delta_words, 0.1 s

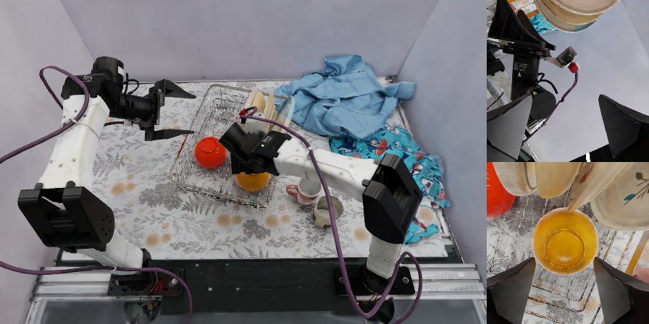R 10 727 432, -4 77 64, 100 -1 7, 68. L -146 541 461, 76 59 28, 6 -48 87, 80. Camera 849, -2 86 52, 100 2 0

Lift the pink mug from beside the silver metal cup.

R right 40 up 49 near 18 tipnear 5 ccw 5 tipright 1 close 34 L right 0
